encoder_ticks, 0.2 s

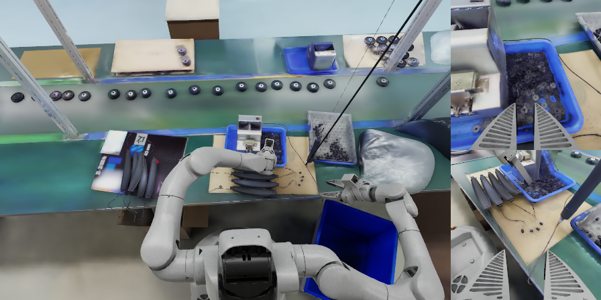R joints -110 -63 50 -104 31 -19 62, 364 -428 100, 40 49 -77, 77 -64 0, 69. L joints -45 -9 128 -78 -154 -2 47, 579 -175 57, 53 -15 -83, -26 -96 1, 29. Camera -95 39 1341, 49 0 -87, -4 -100 -2
798,1326,2622,869,2397,1834,2749,69,1540,1950,3502,1164,300,2023,2578,29

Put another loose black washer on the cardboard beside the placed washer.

798,1326,2622,869,2397,1834,2749,70,1547,1947,3507,1168,307,2017,2576,26
